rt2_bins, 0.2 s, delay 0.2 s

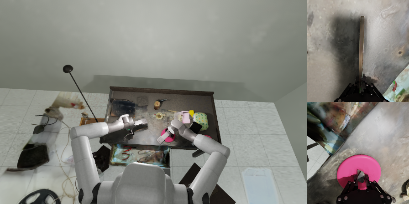R 420 -164 24, 7 6 -100, 73 67 9, 19. L 421 147 19, 1 -4 -100, -90 -44 1, 9. Camera 56 -24 1249, 48 0 -88, 5 -100 2

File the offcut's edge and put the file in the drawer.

0 125 130 132 139 121 113 255 119 127 129 122 126 125 255
